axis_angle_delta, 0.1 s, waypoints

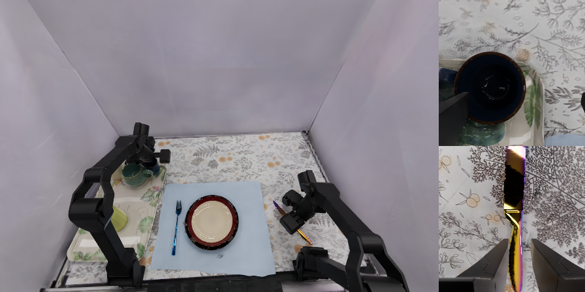R 165 -322 55, 0 0 -100, 52 -85 0, 17. L 443 295 112, 37 -1 -93, -2 -100 0, 86. Camera -71 -13 797, 66 -1 -75, -3 -100 -2

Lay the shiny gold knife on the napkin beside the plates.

right position: -0.5 -0.2 -1.2; rotation: 0.31 -0.22 -0.92 0.5; gripper: 2.8
left position: 0.1 0.0 0.0; rotation: 0.87 0.28 -0.40 0.2; gripper: 8.6
